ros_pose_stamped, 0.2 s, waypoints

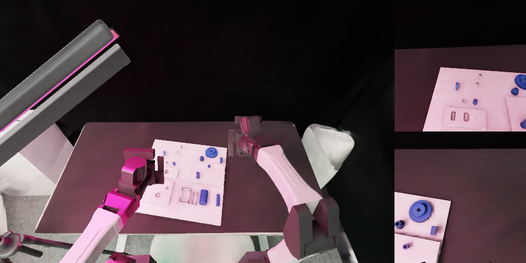R 395 -184 170, 65 2 -76, -1 -100 -4, 74. L 314 169 191, 88 -8 -46, -9 -100 0, 74. Camera -89 2 882, 65 -1 -76, -3 -100 -1
right_pose: {position: {x: 0.3952, y: -0.1836, z: 0.1697}, orientation: {x: -0.938, y: 0.012, z: -0.345, w: 0.015}}
right_gripper: {position: 0.0740}
left_pose: {position: {x: 0.3135, y: 0.1687, z: 0.1909}, orientation: {x: 0.853, y: -0.041, z: 0.520, w: 0.024}}
left_gripper: {position: 0.0740}

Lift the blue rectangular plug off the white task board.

right_pose: {position: {x: 0.4285, y: -0.1541, z: 0.1356}, orientation: {x: -0.941, y: 0.033, z: -0.336, w: 0.006}}
left_pose: {position: {x: 0.3103, y: 0.1370, z: 0.1646}, orientation: {x: 0.808, y: -0.021, z: 0.589, w: 0.019}}
